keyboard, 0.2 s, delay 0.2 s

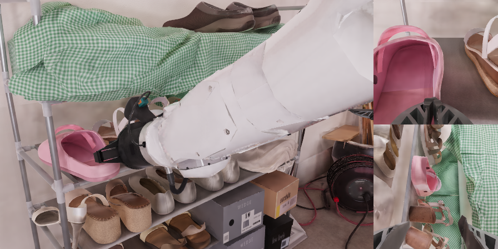R 484 194 891, -95 9 29, -9 -100 2, 50. L -144 232 567, -64 36 68, 73 2 68, 4. Camera 295, 0 29 96, 100 -1 0

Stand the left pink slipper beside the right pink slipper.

L> d38 r3 s29 i1 e3 x4
